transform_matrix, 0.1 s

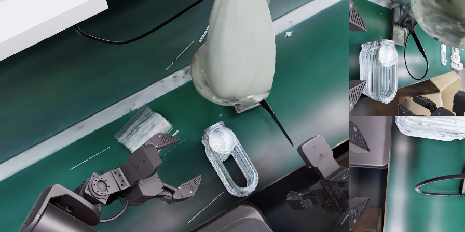R 103 -320 50, 20 -1 -98, 8 -100 2, 82. L 279 -95 150, 3 -77 -64, -100 0 -5, 86. Camera 146 11 1051, 25 -14 -96, -49 -87 0
right matrix: 0.976 0.076 0.203 0.103 0.079 -0.997 -0.009 -0.320 0.202 0.024 -0.979 0.050; gripper: 0.082
left matrix: -0.042 -0.999 0.032 0.279 -0.641 0.003 -0.768 -0.095 0.767 -0.053 -0.640 0.150; gripper: 0.086

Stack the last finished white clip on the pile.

right matrix: 0.976 0.075 0.203 0.103 0.079 -0.997 -0.008 -0.320 0.202 0.024 -0.979 0.050
left matrix: -0.043 -0.999 0.031 0.278 -0.638 0.004 -0.770 -0.089 0.769 -0.053 -0.637 0.152
